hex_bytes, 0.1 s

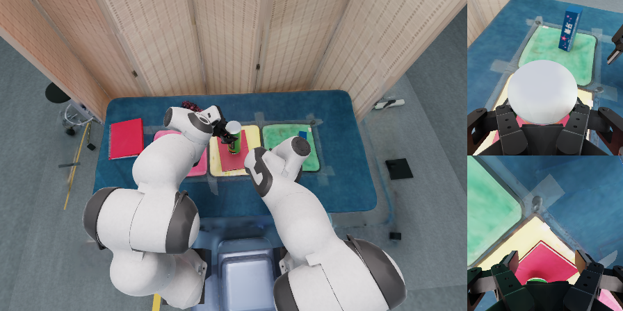R 135 961 364, -22 96 16, -62 -1 -79, 72. L -8 899 505, 67 71 22, 33 -2 -94, 58. Camera 1120, 0 92 40, 100 0 0

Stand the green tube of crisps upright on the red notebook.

8008008008008008002817D47FC82780080080083D
